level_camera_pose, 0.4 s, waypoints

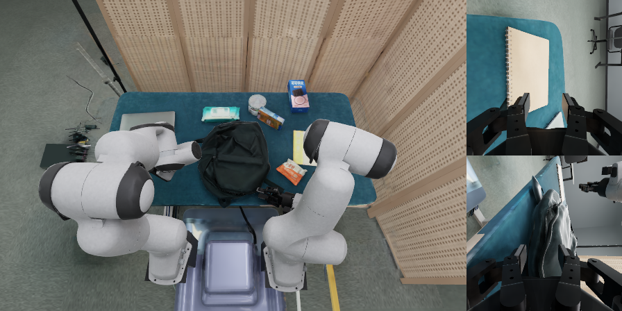R 125 1084 367, -89 28 37, -20 -95 24, 42. L -406 996 462, -80 59 6, -58 -80 16, 42. Camera 1134, -1 89 46, 100 1 0
R531771342411528537480405524042 L399749366420559506442420516042

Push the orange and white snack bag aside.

R545764346413542524460409513042 L400751364420560503441421516042
